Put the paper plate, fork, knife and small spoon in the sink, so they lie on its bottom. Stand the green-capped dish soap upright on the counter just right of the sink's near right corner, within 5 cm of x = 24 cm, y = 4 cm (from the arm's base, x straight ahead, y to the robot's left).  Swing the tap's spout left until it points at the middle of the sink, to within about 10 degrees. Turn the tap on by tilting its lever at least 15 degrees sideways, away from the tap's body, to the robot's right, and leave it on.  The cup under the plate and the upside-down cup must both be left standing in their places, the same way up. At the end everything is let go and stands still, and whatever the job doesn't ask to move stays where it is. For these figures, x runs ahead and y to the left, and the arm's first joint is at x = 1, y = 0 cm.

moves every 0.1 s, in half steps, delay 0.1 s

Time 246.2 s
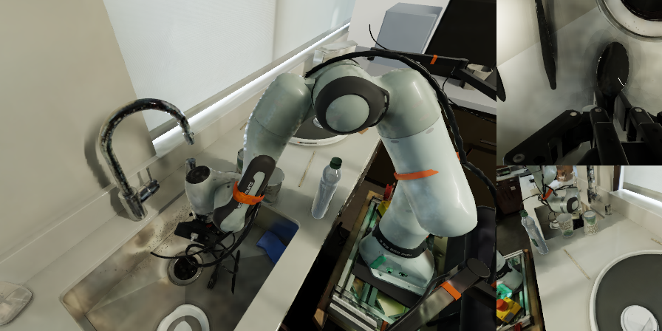C544 R466707365501600500407500536017e546558363

R503500499499500502519
R503500499500500500519
R504500500498500499511
R504500500
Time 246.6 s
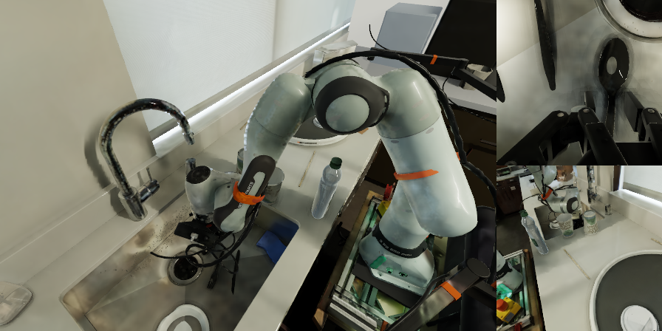C544 R466707365500600500407500536035e546558363

hold
hold
hold
hold
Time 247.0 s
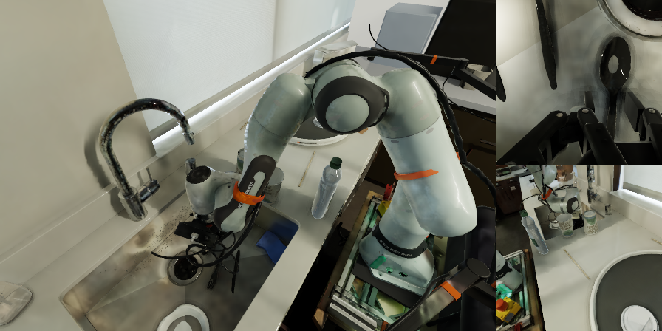C544 R466707365500600500407500536036e546558364

hold
R500498496
R500498496
R500468496
R501438498
